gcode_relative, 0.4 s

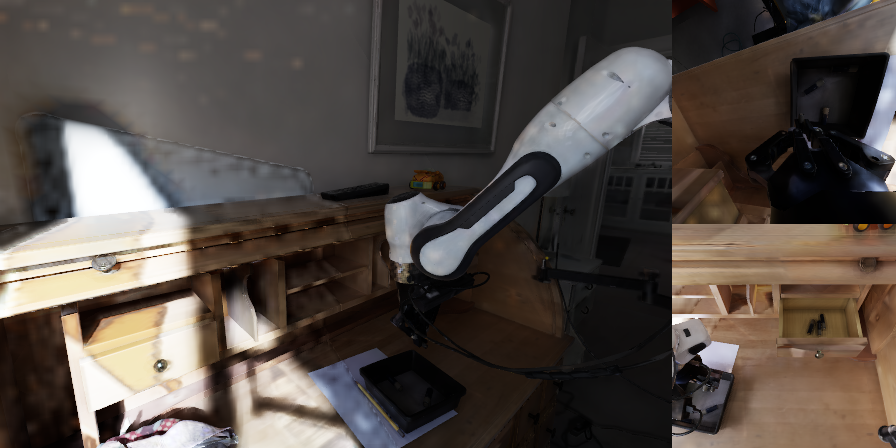R 576 89 118, -4 -20 -98, 20 96 -21, 10. Camera 179 679 539, 75 -63 -21, -65 -76 0

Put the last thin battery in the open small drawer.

G91 G1 X2.5 Y-19.7 Z45.9 A2.2 B-4.1 C1.3 S0.3
